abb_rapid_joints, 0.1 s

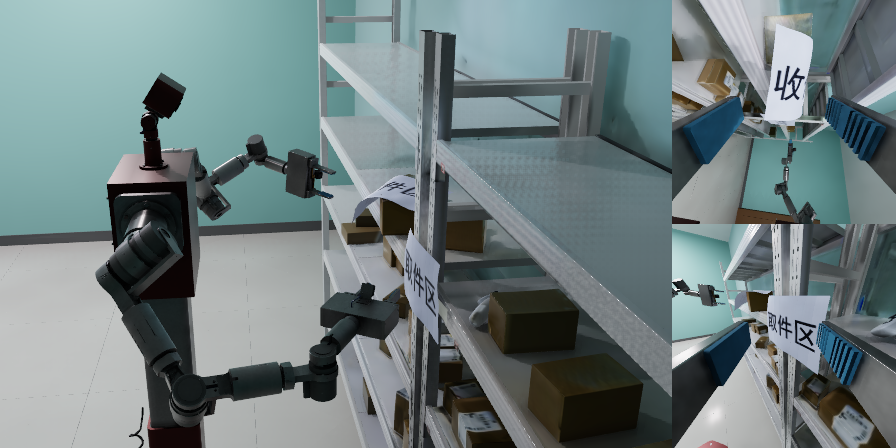R joints 131 -50 53 68 -38 48 -90, 489 -276 59, 53 85 0, 85 -53 0, 61. L joints -96 -41 58 -82 -116 77 -25, 462 522 70, 71 -69 -12, 9 -8 99, 74. Torso joints 375. Base. Head 0 34. Camera 209 -1749 768, 11 93 -34, 99 -12 0
T_ROB_R: MoveAbsJ [131.1,-49.8,53.0,67.8,-38.0,47.6,-90.3], vmax, fine, tool0;
T_ROB_R: g_MoveTo 61.3;
T_ROB_L: MoveAbsJ [-95.6,-41.2,58.5,-82.5,-116.2,76.6,-25.3], vmax, fine, tool0;
T_ROB_L: g_MoveTo 74.0;
Set_torso [375.3];
Set_base [0.0,0.0,0.0];
Set_head [0.0,34.4];

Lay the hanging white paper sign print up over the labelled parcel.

T_ROB_R: g_MoveTo 60.1;
Set_base [9.6,-0.7,0.0];
Set_head [0.0,34.3];
